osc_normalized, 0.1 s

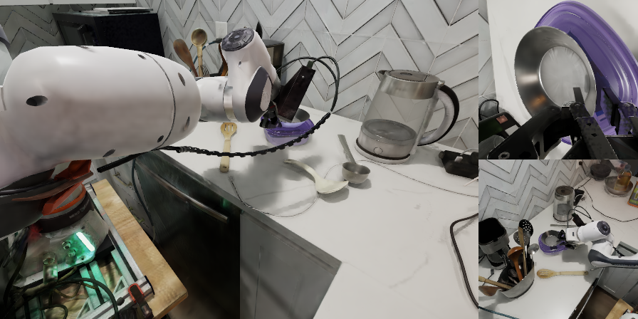R 598 -183 87, 64 12 -76, -74 -15 -65, 21. Camera 48 -600 413, 55 61 -58, 74 -67 0

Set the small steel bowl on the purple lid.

[-0.002, -0.001, -0.002, 0.000, 0.000, 0.000, 0.52]
